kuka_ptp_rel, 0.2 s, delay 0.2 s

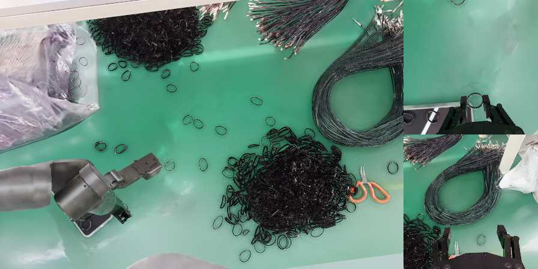R joints -5 18 22 -115 -10 56 47, 471 -332 213, 78 20 -59, 26 -97 2, 72. L joints -51 79 98 -130 -100 45 41, 194 256 44, 7 -4 -100, -52 -85 0, 26. Camera 123 37 896, 33 10 -94, 30 -95 0

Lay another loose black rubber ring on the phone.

L: PTP_REL {A1 0.55, A2 2.06, A3 0.64, A4 0.58, A5 3.97, A6 -0.54, A7 -3.99}
L: GRIP(13.8)
